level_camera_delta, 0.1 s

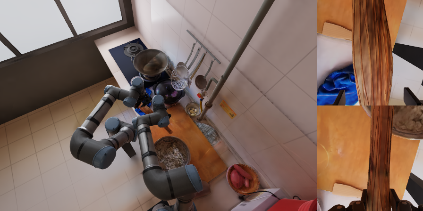R -2 1187 503, 0 100 0, -71 0 -70, 36. L -137 1171 627, -1 100 0, -70 -1 -71, 85. Camera 1419, 0 88 47, 100 0 0

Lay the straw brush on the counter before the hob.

R500500500500500500464 L500510500500500500501
